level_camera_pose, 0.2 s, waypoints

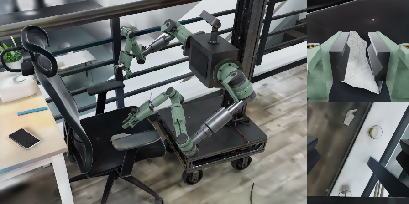R -235 1135 1977, -25 96 -8, -82 -17 54, 75. L -160 1114 1402, -76 65 -3, -4 0 100, 20. Camera 1718, 0 56 83, 100 0 0
R441784744475596492418483554075 L460778601424565497496500600020

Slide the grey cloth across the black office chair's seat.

R441784744475596491418483554075 L460778601424564497496500600024
